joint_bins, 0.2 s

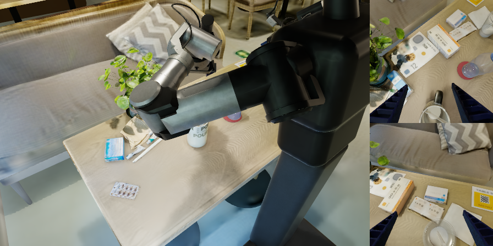R joints 1 -48 -12 -128 -52 59 -84, 439 -304 256, 78 25 -57, 28 -96 -3, 103. L joints -47 61 -32 -129 57 73 62, 412 86 281, 49 -43 -76, -66 -75 0, 71. Camera -254 653 839, 58 -44 -68, -61 -79 -1

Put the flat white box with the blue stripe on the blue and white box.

128 128 128 128 128 128 128 255 139 137 134 128 130 118 134 194
